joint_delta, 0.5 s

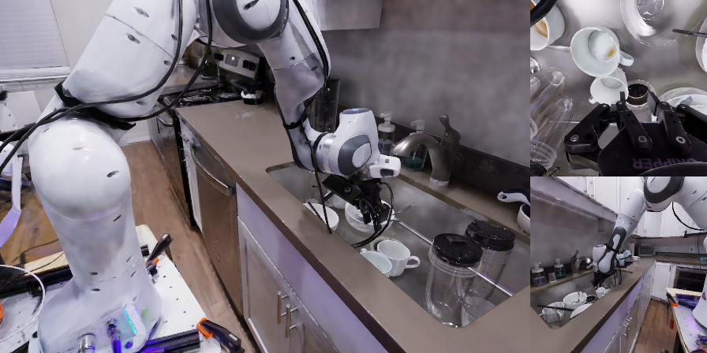R joints 1 39 -8 -113 -13 164 22, 653 -93 -59, 19 -16 -97, 25 96 -11, 41. Camera -16 -494 471, 52 72 -46, 81 -59 -2

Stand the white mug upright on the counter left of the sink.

R503511494509492509509499
